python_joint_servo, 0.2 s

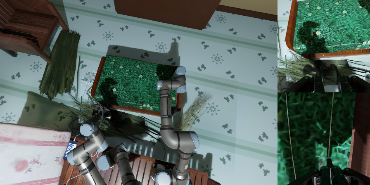R joints -76 -133 -47 -90 90 7, 791 -175 414, -1 0 -100, 12 -99 0, 2. L joints -44 -52 -111 -86 70 42, 370 301 625, 48 1 -88, 0 -100 -1, 28. Camera 238 12 1696, 30 8 -95, 24 -97 0
right.servo_j([-1.321, -2.323, -0.822, -1.574, 1.571, 0.120])
right.gripper.move(0.002)
left.servo_j([-0.768, -0.912, -1.936, -1.496, 1.228, 0.735])
left.gripper.move(0.028)

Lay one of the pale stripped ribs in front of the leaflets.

right.servo_j([-1.321, -2.320, -0.779, -1.616, 1.571, 0.120])
right.gripper.move(0.000)
left.gripper.move(0.029)
